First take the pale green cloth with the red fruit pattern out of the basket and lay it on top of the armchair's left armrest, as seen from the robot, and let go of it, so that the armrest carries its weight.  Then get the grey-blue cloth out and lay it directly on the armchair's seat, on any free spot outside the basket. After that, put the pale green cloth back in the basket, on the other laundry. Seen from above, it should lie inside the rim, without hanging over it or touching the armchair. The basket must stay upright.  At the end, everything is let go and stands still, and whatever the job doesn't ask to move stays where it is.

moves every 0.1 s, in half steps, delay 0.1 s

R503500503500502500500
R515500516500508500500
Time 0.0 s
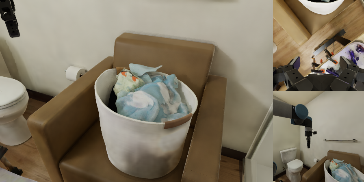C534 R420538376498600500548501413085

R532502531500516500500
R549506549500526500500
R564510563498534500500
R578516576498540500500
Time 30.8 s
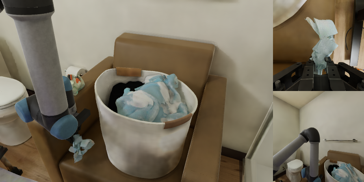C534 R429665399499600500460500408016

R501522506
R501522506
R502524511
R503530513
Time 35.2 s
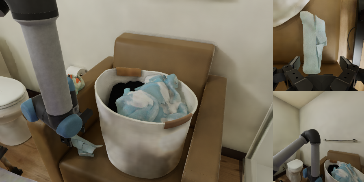C534 R430667403499600500460500408085

R501472494
R503484497
R502494498
R502496500
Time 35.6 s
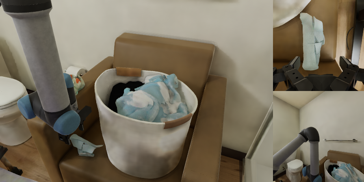C534 R430663402499600500460500408085

R502496500
R502498500
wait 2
R503488507
R502456521
R496412538
R487370550
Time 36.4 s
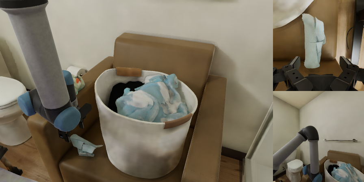C534 R430659404499600500460500408085

R478340553
R468322544
R458320532
R452334516
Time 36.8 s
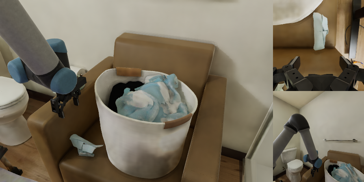C534 R425626412499600500460499408085

R456366505
R469414500
R485462501
R495490503
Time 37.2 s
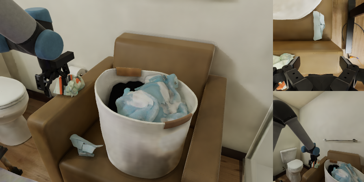C534 R419608412499600500460500408085

hold
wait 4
R501496516
R504488558500504500500
R505480611500508500500
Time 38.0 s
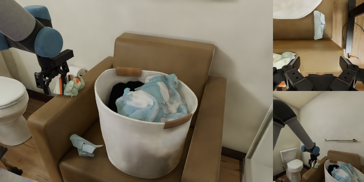C534 R419607415500600500460500408085

R498474649500510500500
R489474657500510500500
R483478637500510500500
R484488593498506500500
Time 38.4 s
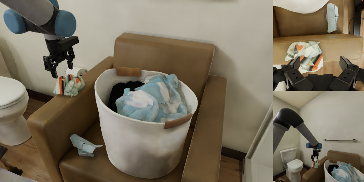C534 R418602440500600501454500411085

R491498541
R498502508
R500504498
hold
